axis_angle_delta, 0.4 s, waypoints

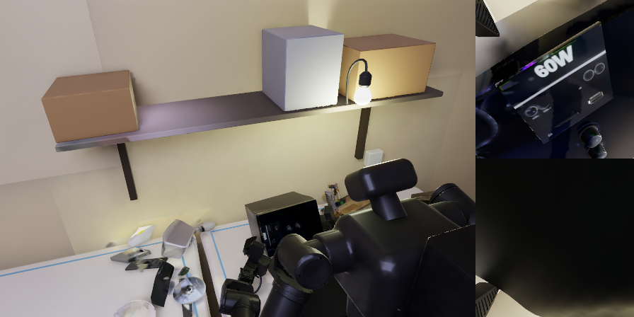R 550 -3 58, 59 76 -26, 80 -55 22, 108. L 445 139 99, 76 -63 -16, -65 -73 -21, 108. Camera -503 522 1060, 84 -23 -48, -29 -96 -4

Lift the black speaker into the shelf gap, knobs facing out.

right position: -2.1 1.0 3.3; rotation: 0.36 -0.92 0.17 3.7
left position: -1.9 -0.4 2.7; rotation: -0.17 -0.97 -0.20 3.9
